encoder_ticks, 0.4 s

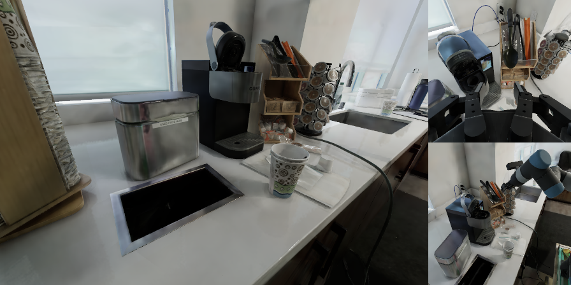R joints -182 -100 84 -117 -110 20, 538 34 522, 63 -36 -69, -50 -87 0, 45. Camera 279 493 305, 74 -54 -40, -58 -81 3
-19,916,3005,713,798,2277,45

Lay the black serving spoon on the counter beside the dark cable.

-93,1097,2813,710,851,2221,45
